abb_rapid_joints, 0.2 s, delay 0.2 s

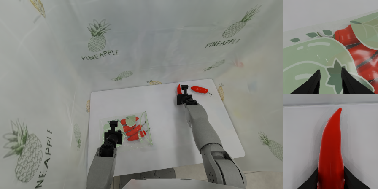R joints -13 -3 0 48 2 -16 6, 652 -238 20, 69 6 -72, 8 -100 -1, 30. L joints -28 5 -3 -98 2 29 0, 373 212 81, 64 -5 -77, -8 -100 0, 31. Torso joints -65. Base. Camera 162 58 964, 47 0 -88, 0 -100 0
T_ROB_R: MoveAbsJ [-12.5,-2.8,0.3,47.8,1.6,-16.3,6.2], vmax, fine, tool0;
T_ROB_R: g_MoveTo 29.9;
T_ROB_L: MoveAbsJ [-28.4,4.9,-3.2,-97.7,2.3,29.3,0.3], vmax, fine, tool0;
T_ROB_L: g_MoveTo 30.9;
Set_torso [-65.0];
Set_base [0.0,0.0,0.0];

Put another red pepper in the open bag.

T_ROB_R: MoveAbsJ [-8.4,-3.1,0.8,58.6,1.7,-22.5,7.3], vmax, fine, tool0;
T_ROB_R: g_MoveTo 0.0;
T_ROB_L: MoveAbsJ [-28.2,5.2,-3.2,-97.8,2.3,30.9,0.7], vmax, fine, tool0;
T_ROB_L: g_MoveTo 30.6;
